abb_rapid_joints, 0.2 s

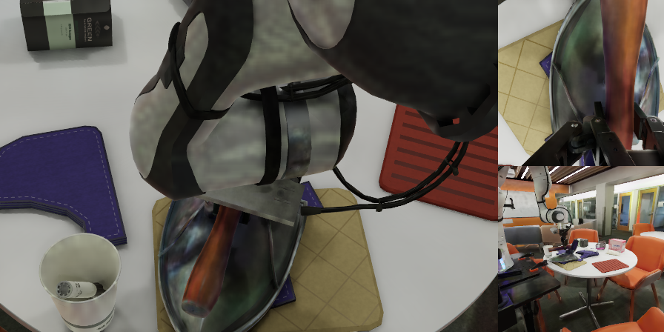R joints 14 27 0 -134 2 164 30, 499 126 117, 2 2 -100, 33 95 3, 31. Camera -14 191 871, 60 -9 -79, -5 -100 8
MoveAbsJ [13.6,27.3,0.4,-134.2,2.1,163.6,30.0], vmax, fine, tool0;
g_MoveTo 31.3;

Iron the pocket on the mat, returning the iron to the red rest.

MoveAbsJ [12.7,17.9,-1.2,-135.2,0.8,155.4,28.6], vmax, fine, tool0;
g_MoveTo 0.1;
